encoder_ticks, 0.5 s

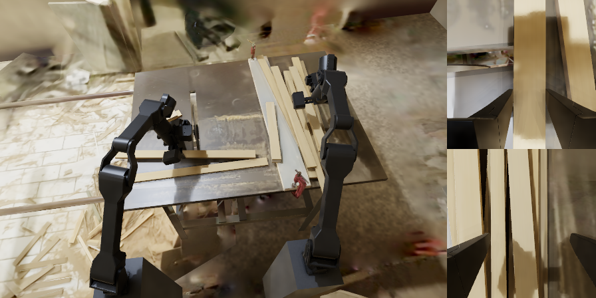R joints -13 137 129 -56 1 -13, 554 -432 92, 42 -12 -90, -3 -99 12, 86. L joints -19 139 120 -72 21 76, 426 91 29, -12 -34 -93, -99 10 9, 30. Camera -139 -27 900, 54 -3 -84, -10 -99 -2
1898,3611,3518,1413,2064,1900,86,1836,3625,3419,1232,2292,2916,30

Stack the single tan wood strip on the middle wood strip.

1898,3611,3518,1413,2064,1900,86,1826,3572,3349,1270,2293,2887,19
